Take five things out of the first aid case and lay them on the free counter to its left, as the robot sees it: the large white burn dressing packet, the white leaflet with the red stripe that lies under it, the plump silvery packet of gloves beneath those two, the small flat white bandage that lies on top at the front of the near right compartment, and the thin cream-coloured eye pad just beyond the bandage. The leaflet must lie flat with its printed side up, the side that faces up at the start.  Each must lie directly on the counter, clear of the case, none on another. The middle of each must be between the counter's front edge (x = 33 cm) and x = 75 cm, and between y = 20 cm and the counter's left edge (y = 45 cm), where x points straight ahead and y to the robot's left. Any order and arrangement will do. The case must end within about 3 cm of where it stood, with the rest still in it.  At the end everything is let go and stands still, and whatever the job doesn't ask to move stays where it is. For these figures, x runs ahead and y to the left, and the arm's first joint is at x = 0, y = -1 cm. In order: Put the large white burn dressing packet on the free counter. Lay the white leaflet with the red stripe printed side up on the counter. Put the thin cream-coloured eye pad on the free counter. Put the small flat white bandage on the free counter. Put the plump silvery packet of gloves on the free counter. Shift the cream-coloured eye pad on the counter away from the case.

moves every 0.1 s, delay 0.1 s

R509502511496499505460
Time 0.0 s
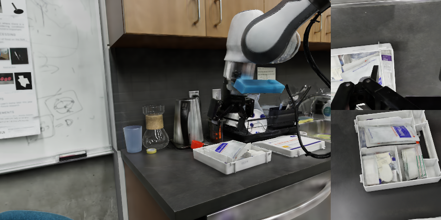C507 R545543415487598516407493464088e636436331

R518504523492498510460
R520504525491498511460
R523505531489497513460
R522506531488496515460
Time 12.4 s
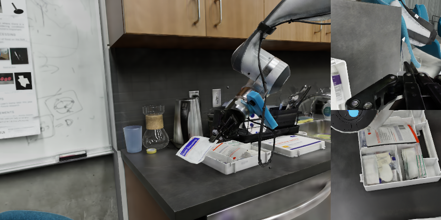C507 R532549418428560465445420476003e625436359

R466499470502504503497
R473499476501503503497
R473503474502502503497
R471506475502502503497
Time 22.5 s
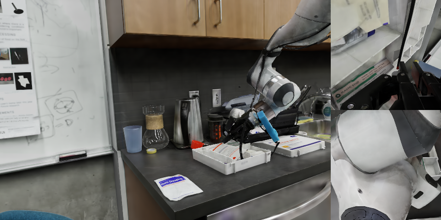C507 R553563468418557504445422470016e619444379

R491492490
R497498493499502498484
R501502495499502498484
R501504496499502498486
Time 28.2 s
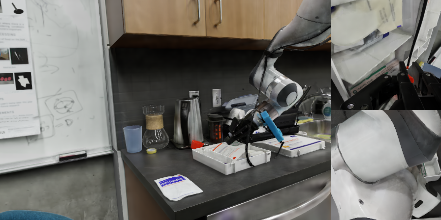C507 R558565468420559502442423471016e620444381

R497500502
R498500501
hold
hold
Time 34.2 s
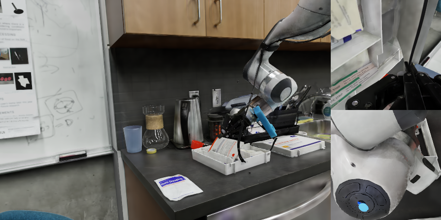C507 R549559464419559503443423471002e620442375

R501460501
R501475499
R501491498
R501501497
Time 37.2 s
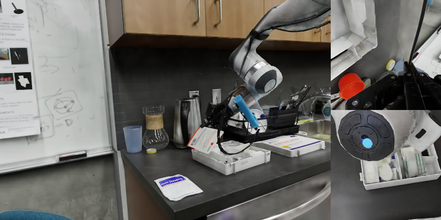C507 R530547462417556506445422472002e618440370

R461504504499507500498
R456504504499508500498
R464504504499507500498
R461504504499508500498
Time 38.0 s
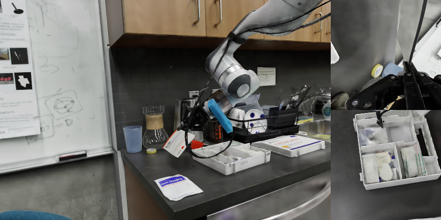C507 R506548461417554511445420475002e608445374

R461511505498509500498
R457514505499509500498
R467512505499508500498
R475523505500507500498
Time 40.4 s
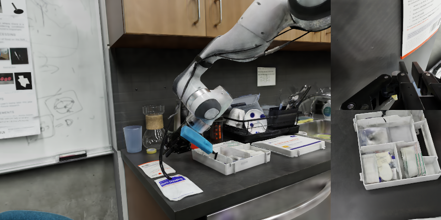C507 R492573463432570524426437476016e589459382

R509499498500503497500
R507499497500503498500
R505498496
R503497496
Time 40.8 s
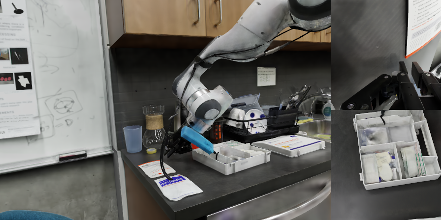C507 R494574464435571526424439478016e589459381

R502496497
R501496499
R500497500
hold
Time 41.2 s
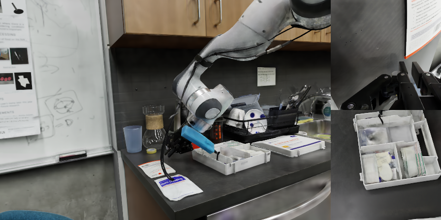C507 R495573463435572526424439478016e590458381

hold
hold
hold
hold
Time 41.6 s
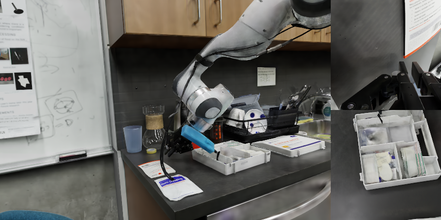C507 R495572463435571526424438479016e590458380

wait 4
R500487501497504498500
R500481501495505498500
R501468501493509496500
R501465498493510496500
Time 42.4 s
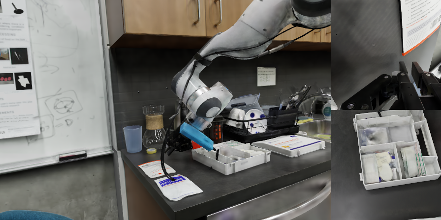C507 R494570464437573526423439483016e590457380

R511463494491513495500
R513472491492511496500
R522473490490514495500
R521482490491511495500
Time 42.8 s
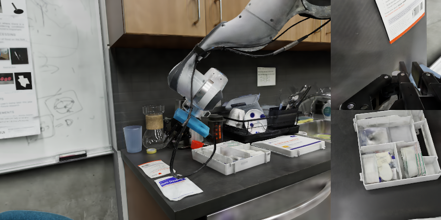C507 R495560465442576528420441495016e593453375

R532488489490512494529
R541493486488513494529
R544497485487513494527
R548498483487514494518
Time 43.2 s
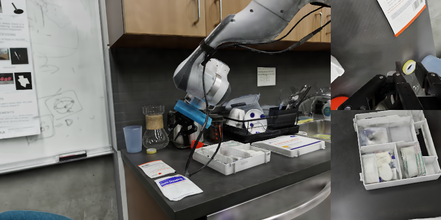C507 R502556464449581530417444510031e596449370

R551499482486514494509
R551500481486514494500
R553500480486514494500
R554500480486515494500
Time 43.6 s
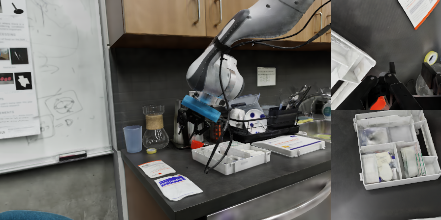C507 R516555463457586528417450527045e602444366

R552500480486514494500
R552500480486515494500
R553499480486515494500
R551499480486515495500
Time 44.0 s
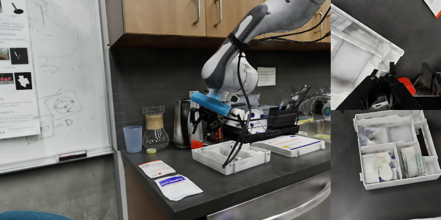C507 R530555461466591524420458543045e610441364

R552499480486515494500
R553499480486515494500
R552500481487515494500
R553500482487515494500
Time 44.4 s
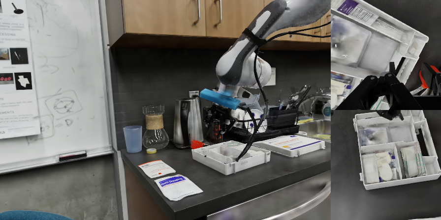C507 R544555458473595518425467558045e619438362

R555500482486516494500
R554499483487516493500
R553502484486517493500
R550505484487516493500
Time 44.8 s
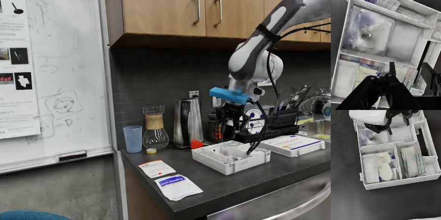C507 R558555455479597511434478571045e626437361

R545507485488515493500
R533506488491511494500
R522511489492509494500
R514515491492508494500
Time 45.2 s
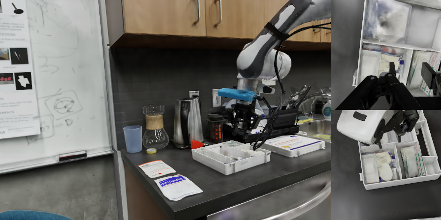C507 R567556454484599505442486580045e630436360

R511518492493508494500
R510519494493508494500
R509518496493508495500
R508517497494507496500
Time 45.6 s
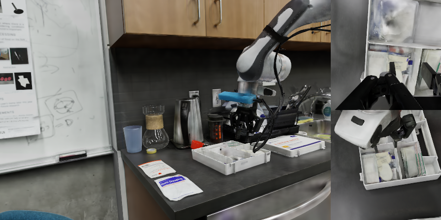C507 R570560452486599502446491584045e628436361

R507515498494507496500
R507513499494507496500
R506512500495506496500
R506508501495505496500
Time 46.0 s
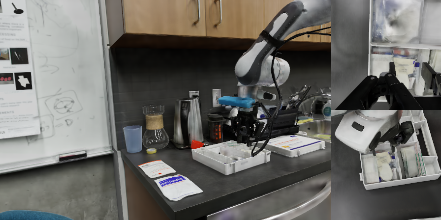C507 R570564451488599499449495586045e625437362

R505505502496504496500
R505503502496504497500
R504502501497503497500
R505502500496503497500
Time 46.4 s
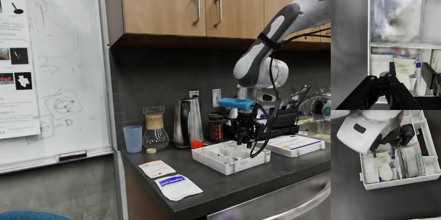C507 R571565451488599498451496587045e624437363

R505501500497503497500
R504501501497503497500
R503501501498502498500
hold
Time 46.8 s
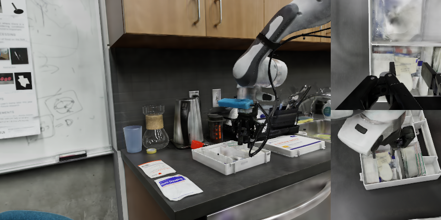C507 R572566451490599496453499588045e623438364

hold
hold
hold
R499499499
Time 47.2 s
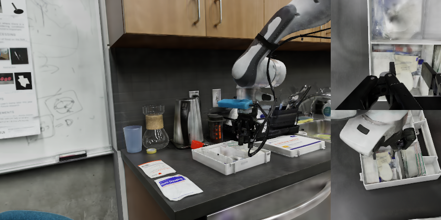C507 R572566451491599495454500589045e622438364

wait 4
R499504499
R499507499
R498510498
R498512499
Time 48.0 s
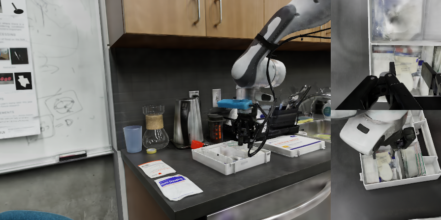C507 R572566451491599495454501589045e622438364

R497514499
R496515499
R496514500
R496511501
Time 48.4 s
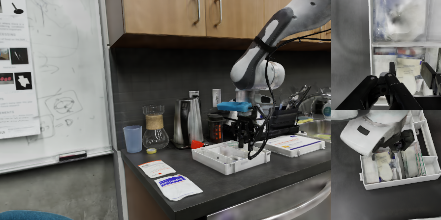C507 R572568450492599494454502589045e620438365

R496508501
R496506501502499502500
R496504501502498502500
R497504501502498502500
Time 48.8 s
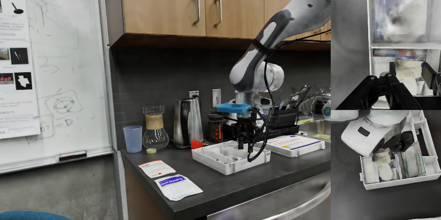C507 R572570450493600494455502589045e619439365

R498504500
R499504499
R501503499
R501503499
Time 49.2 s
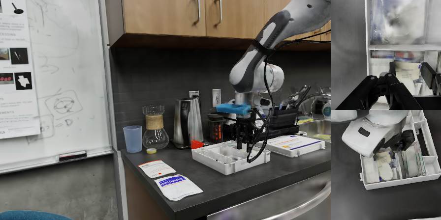C507 R570570451491599495453500588045e618439365

R501503499
R501503499
R502502499
R502502499
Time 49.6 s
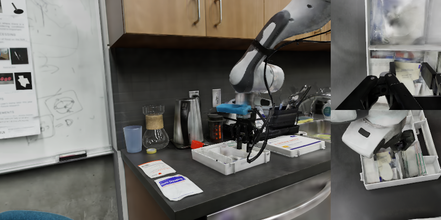C507 R570570451491599495453500588045e619439365

R502502499
R502502499
R502502499
R502502499500501500460
R502502499500501500460
R502503498500500500460
R503506496499500499466
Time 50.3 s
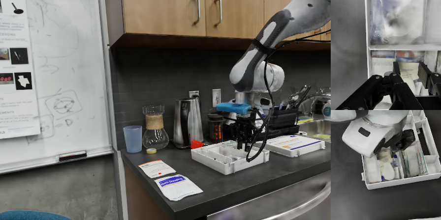C507 R570570451490599496453499588033e619439365

R502505497499500499467
R502505497499500499467
R502505497499500499467
R502505497
R502505497
R502505497
R502505497
R503492497
R504480498
R504468498
R505457499
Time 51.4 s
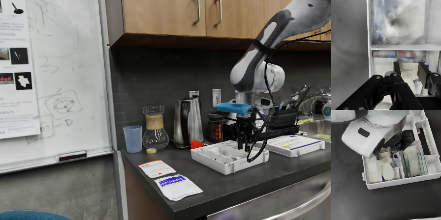C507 R570570451490599496453499588033e620439365

R504459500
R503465501
R504475501
R504482501
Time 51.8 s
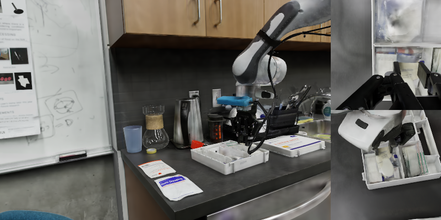C507 R570563451489599496452499588033e624437363

R504486501
R504487501499502498490
R502487501
R501490502
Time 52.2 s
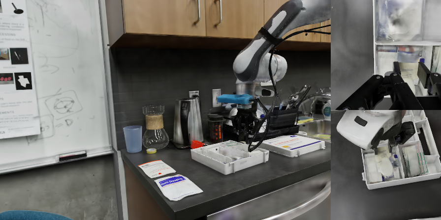C507 R571561451490599495453500588033e626437362

R501494501
R501498501
hold
R500502500
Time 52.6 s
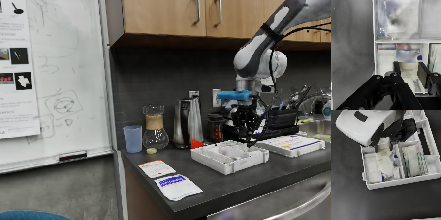C507 R571558451490599495454500589033e627437361

R500502500
R500502500
R500502500
R500502500
R500502500
R500502500
R500502500
R485502501501500498490
R470502502
R455501503502501497490
R460501504502501497490
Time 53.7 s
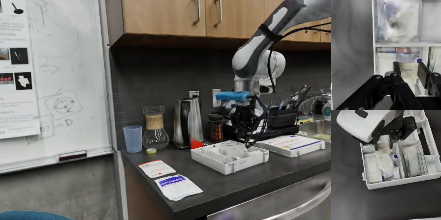C507 R570559450491599495454500589033e626437362

R457501506502502497490
R456502507501502497490
R452500508501503497490
R460500507
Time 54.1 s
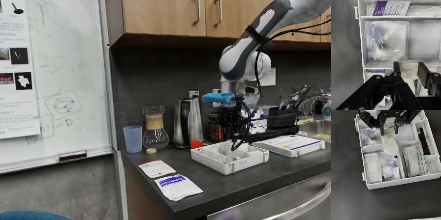C507 R557559450495600498454500589033e618439364

R457501506
R455501506500502499490
R449500506500503498490
R457500505
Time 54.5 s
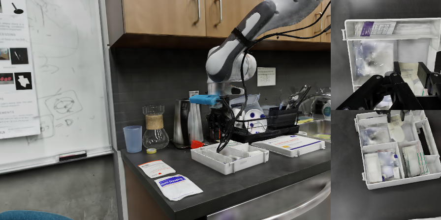C507 R546559451497600499455500589033e610441365

R454500504500503499490
R452501505500503499490
R448500505500503499490
R456500505
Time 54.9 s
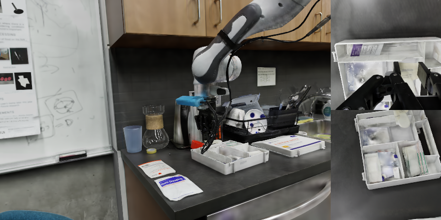C507 R534559452500600501457499590033e603444367

R454501505500502499490
R452501505500503499490
R446501505500503499490
R455501504
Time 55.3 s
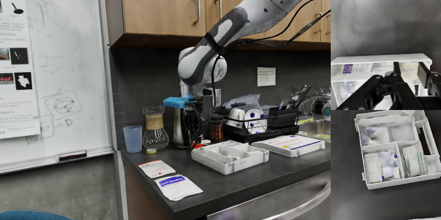C507 R524559452502600502458499591033e596448368

R455510505499502499490
R456518505500503498490
R456522505500503498490
R465530505500503498490
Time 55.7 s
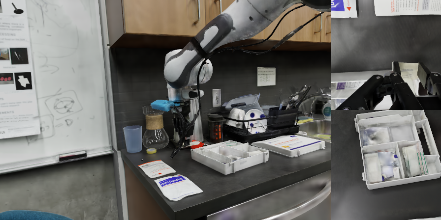C507 R512561453505600503460499591033e588454370

R474532504
R484531504499503499490
R488525504
R488519504
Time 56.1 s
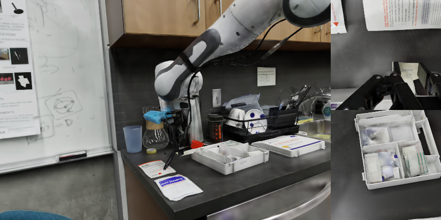C507 R507571453510599504461501592033e581461372

R488514503500502503490
R488510504500501503490
R488509503500501504490
R488509503500501504490
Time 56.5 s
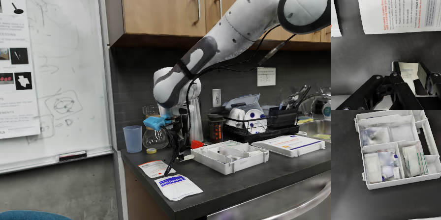C507 R508575453512599503462501592033e579464373

R488510503500501504490
R488511503500501504490
R488510502500501504490
R488507502500501505490
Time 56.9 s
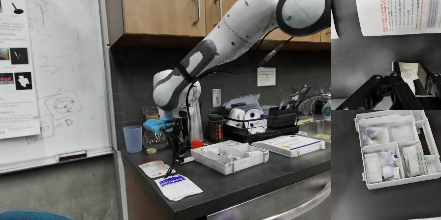C507 R507577453512599504462501592033e578465373

R488504502500501505490
R489502502499501505514
R490501502499501504510
R490501502499501504510
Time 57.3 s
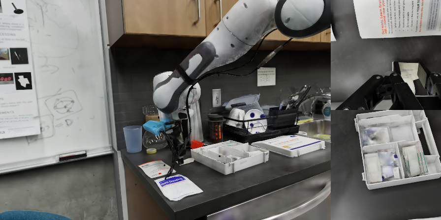C507 R507579453512599504462501592035e577465373

R491501502500501504506
R494501502
R497501502
hold
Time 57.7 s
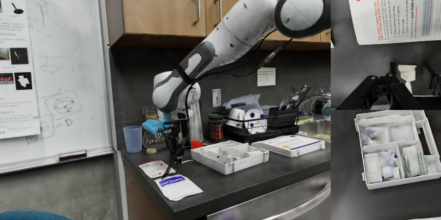C507 R505579453509600504463499593043e577465374

hold
hold
hold
hold
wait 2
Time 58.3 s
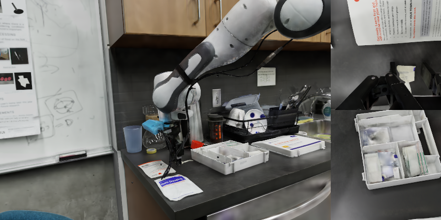C507 R504579454508600504463499593043e577466374

hold
hold
R500476500500499500500
R500452500500498501500
R512434499
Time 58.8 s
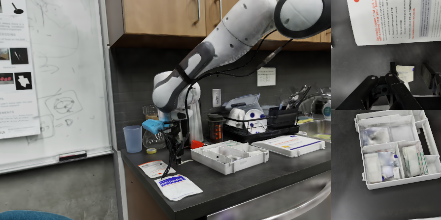C507 R503578454507600504462499593043e578465374

R527423497500497501500
R545439495500497500491
R558460492500497499491
R567481488499498499493
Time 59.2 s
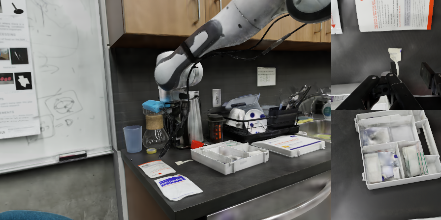C507 R504561456503600505460496592042e583459372

R556495487
R554499487
R554500488501498499500
R558499488
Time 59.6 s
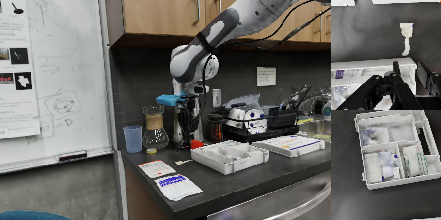C507 R519556456503600504460498591034e593450370

R550498489501498500500
R551497488
R553497488501497501500
R558498487501497501500
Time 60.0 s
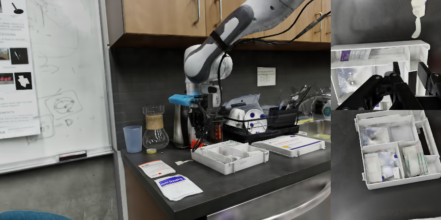C507 R531557456503600505459497591034e601446368

R549498487
R550498486
R551498486500497501500
R555499486501497501500
